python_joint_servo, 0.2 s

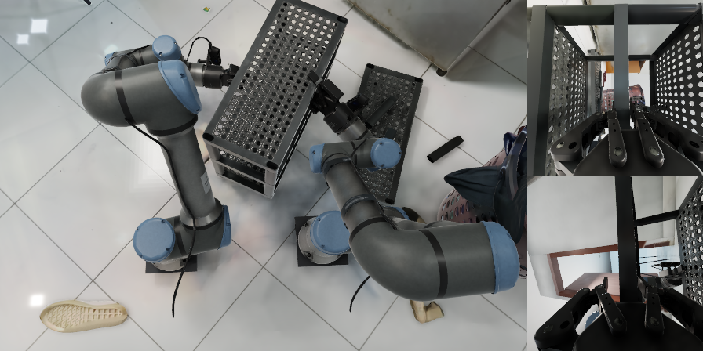R joints -86 -75 -148 -113 234 -70, 411 -186 367, 69 65 32, 16 30 -94, 61. L joints -79 -127 -98 -134 19 88, 510 -53 195, -15 -99 0, 0 0 100, 27. Camera -123 -33 1273, 28 -3 -96, -4 -100 1
right.servo_j([-1.506, -1.312, -2.577, -1.979, 4.078, -1.218])
right.gripper.move(0.061)
left.servo_j([-1.382, -2.210, -1.709, -2.347, 0.333, 1.539])
left.gripper.move(0.027)

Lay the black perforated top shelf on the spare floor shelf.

right.servo_j([-1.481, -1.279, -2.600, -1.998, 4.106, -1.233])
left.gripper.move(0.000)
